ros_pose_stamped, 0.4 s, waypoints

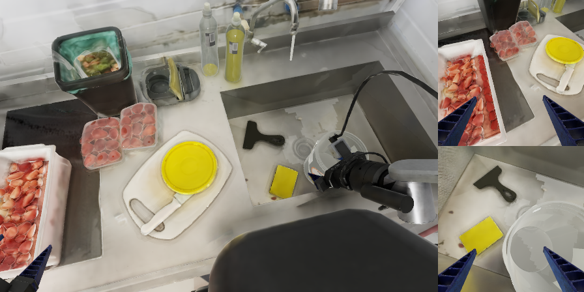R 316 -341 166, 56 17 -81, 35 -94 5, 103. L 243 409 392, 74 -33 -58, -40 -92 1, 103. Camera 143 36 917, 38 -9 -92, -22 -97 0
right_pose: {position: {x: 0.3163, y: -0.3412, z: 0.1659}, orientation: {x: -0.935, y: -0.174, z: -0.307, w: 0.032}}
right_gripper: {position: 0.1034}
left_pose: {position: {x: 0.2430, y: 0.4086, z: 0.3917}, orientation: {x: 0.871, y: -0.180, z: 0.446, w: 0.100}}
left_gripper: {position: 0.1034}

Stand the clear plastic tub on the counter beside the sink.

right_pose: {position: {x: 0.3172, y: -0.3418, z: 0.1628}, orientation: {x: -0.935, y: -0.174, z: -0.307, w: 0.031}}
